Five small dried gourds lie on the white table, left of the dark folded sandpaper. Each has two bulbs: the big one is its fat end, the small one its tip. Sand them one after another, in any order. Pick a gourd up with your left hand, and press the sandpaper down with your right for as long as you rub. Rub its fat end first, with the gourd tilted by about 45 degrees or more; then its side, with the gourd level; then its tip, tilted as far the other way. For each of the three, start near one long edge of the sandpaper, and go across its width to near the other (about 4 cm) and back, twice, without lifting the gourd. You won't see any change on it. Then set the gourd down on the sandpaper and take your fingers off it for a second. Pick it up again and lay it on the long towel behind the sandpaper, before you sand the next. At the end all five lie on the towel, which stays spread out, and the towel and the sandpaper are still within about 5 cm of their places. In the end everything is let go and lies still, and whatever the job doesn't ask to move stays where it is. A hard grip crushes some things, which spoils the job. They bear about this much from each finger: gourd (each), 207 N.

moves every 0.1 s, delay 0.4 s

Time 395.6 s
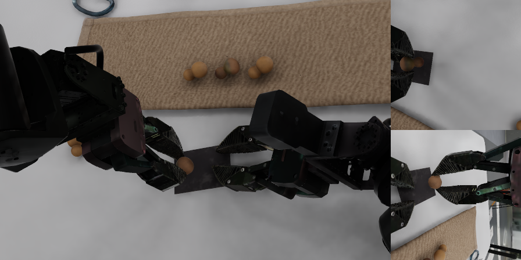C557 R433676323413541527530500595020e524617233 L423671321514599500484502599023e352580290

R502508496 L499506502499498509490
R502508496 L500503501500499505528
R502508496 L500501501500500501528
R502508496 L499501500500500500524e501491504
R502508496 L500500501500500500510e502492504
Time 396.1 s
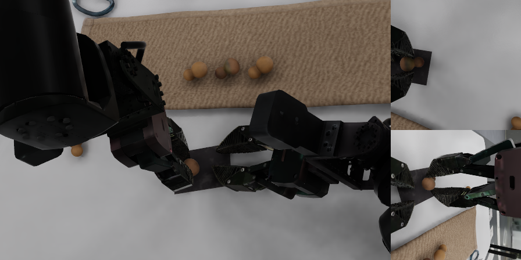C557 R433676323413541527530500595020e524617233 L424674321498600499481500598023e365579297

R502508496 L499499503
R502508496 L500500502
R502508496
R502508496
R502508496
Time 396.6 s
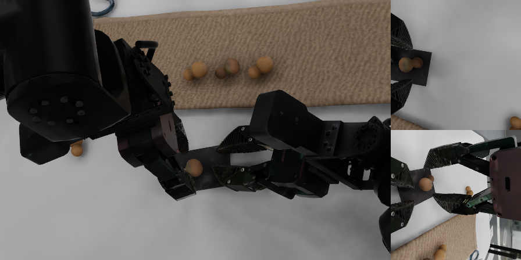C557 R433676323413541527530500595020e524617233 L424674321495600499481500598048e369576299

R502508496
R502508496
R502508496
R502508496
R502508496
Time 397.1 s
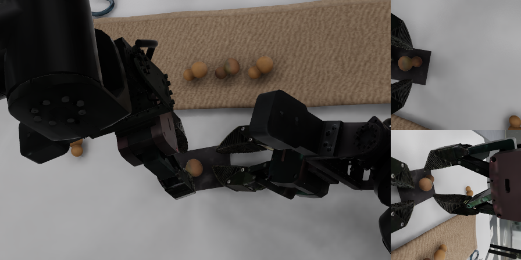C557 R433676323413541527530500595020e524617233 L424674321495600499480500598048e369576299

R502508496
R502508496
R502508496
R502508496
R502508496
R502508496
R502508496 L503500500
R502508496 L506500500
R502508496 L505500499500500500460
R502508496 L501501499500499500460e503490505
R502508496 L499501499500499500460e502486506
R502508496 L497499502500500501479
R502508496 L498500500500500501478
R502508496 L500500500500500500478
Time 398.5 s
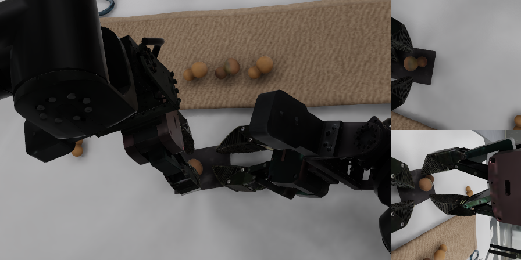C557 R433676323413541527530500595020e524617233 L426674321495600499480500598031e371576299

R502508496 L499489501501500500490e498480506
R502508496 L498477505503500500490e496471507
R502508496 L493467522504500500490
R502508496 L490466531503500499490
R502508496 L489475538504500500490
